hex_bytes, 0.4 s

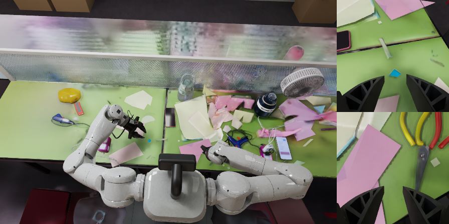R 247 1153 378, -1 97 25, 77 17 -62, 29. L -144 1130 511, 61 78 -15, -24 0 -97, 43. Camera 1212, 1 86 51, 100 -1 0

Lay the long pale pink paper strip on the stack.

8AE87B7EE6B18E38E499D6247886767BA777850776
